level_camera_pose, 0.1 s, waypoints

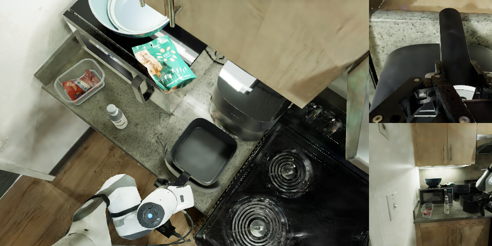R -20 1257 85, 19 94 27, -83 1 56, 34. Camera 1373, 0 97 25, 100 0 0
R495814271519594527417501556034

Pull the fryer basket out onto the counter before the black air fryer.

R496813272520594528418500558060
